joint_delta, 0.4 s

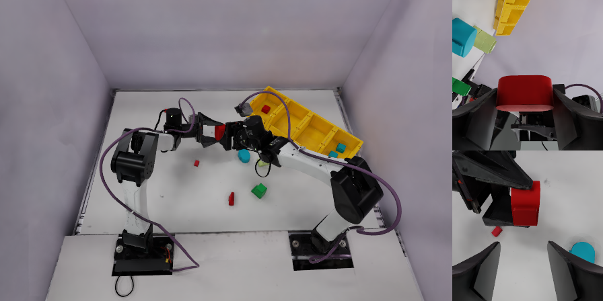R joints 39 94 62 2 0 24, 357 6 154, 67 54 -50, 42 -84 -34, 55. L joints -13 122 66 31 63 -100, 408 42 129, 20 -96 -19, 56 -5 83, 63. Camera -159 38 931, 51 -2 -86, -2 -100 1

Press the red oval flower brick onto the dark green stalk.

R499510502538516503499 L500500500500500500459
